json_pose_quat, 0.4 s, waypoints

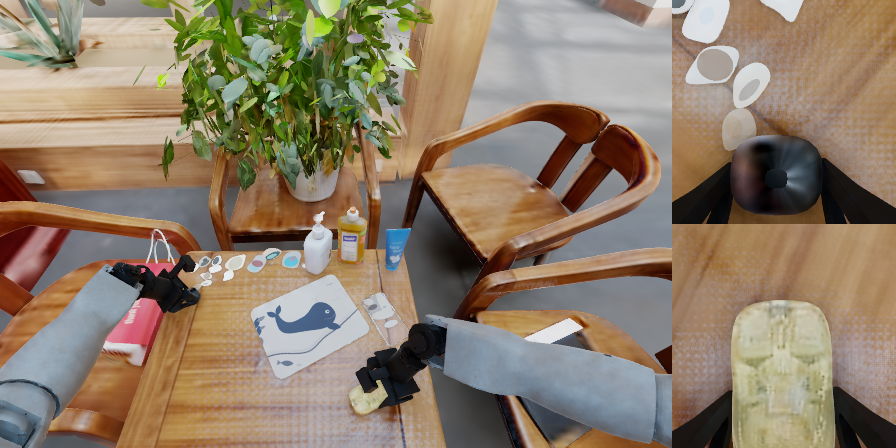R 405 -34 17, -20 45 -87, 91 41 0, 59. L 655 469 15, 34 -37 -87, -74 -68 0, 50. Base. Camera 159 59 829, 69 0 -72, 0 -100 0
{"right": {"position": [0.405, -0.034, 0.017], "rotation": [0.214, -0.525, -0.812, -0.141], "gripper": 0.059}, "left": {"position": [0.655, 0.469, 0.015], "rotation": [0.105, 0.885, -0.389, 0.236], "gripper": 0.050}, "base": [0.000, 0.000, 0.000]}

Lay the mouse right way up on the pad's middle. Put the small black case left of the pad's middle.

{"right": {"position": [0.404, -0.031, 0.015], "rotation": [0.214, -0.524, -0.813, -0.141], "gripper": 0.044}, "left": {"position": [0.656, 0.470, 0.016], "gripper": 0.027}}
